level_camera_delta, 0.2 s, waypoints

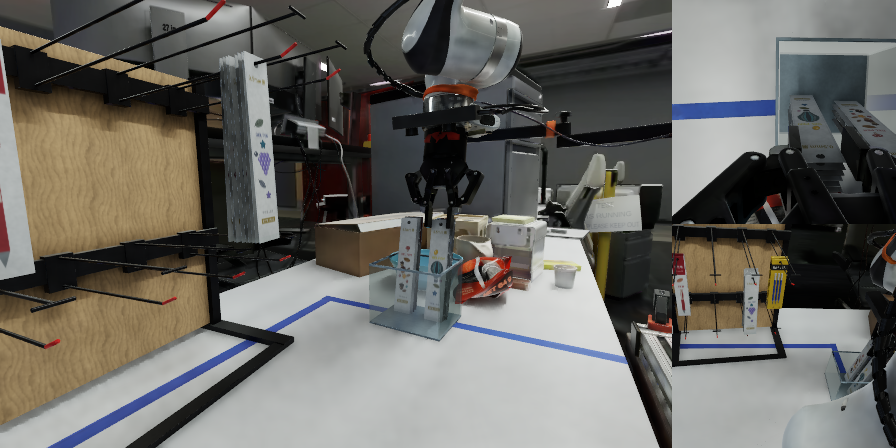R 184 82 606, -11 98 -17, -81 1 59, 33. Camera 267, 0 13 99, 100 2 0

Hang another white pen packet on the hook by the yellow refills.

R500461500501500500467
